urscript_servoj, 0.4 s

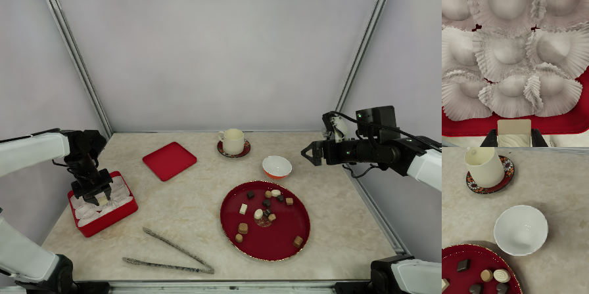R joints 11 63 54 -30 -14 2, 323 -293 237, 69 38 -62, 35 -92 -17, 90. L joints -3 87 60 -63 1 -41, 252 387 96, 0 -1 -100, 62 -79 1, 27. Camera -166 0 666, 77 0 -64, 0 -100 -1
servoj([0.1927, 1.1025, 0.9457, -0.5245, -0.2377, 0.0371]) # right
rq_move(0) # right
servoj([-0.0583, 1.5128, 1.0522, -1.1034, 0.0088, -0.7125]) # left
rq_move(179) # left

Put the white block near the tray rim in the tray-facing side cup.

servoj([-0.0569, 1.5588, 0.9106, -0.9285, 0.0023, -0.7114]) # left
rq_move(189) # left
